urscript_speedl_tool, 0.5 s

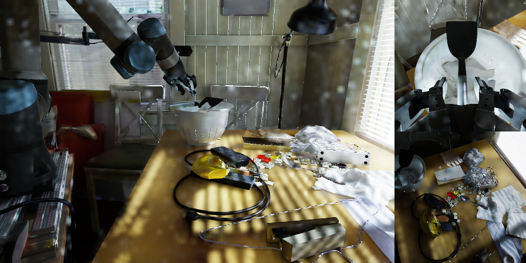R -40 102 954, 35 72 60, 83 5 -55, 42. Camera 322, 0 27 96, 100 0 0

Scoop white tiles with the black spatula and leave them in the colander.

speedl(in_tool([-0.001, -0.001, 0.000, 0.00, 0.00, 0.00]), a=5)
rq_move(127)
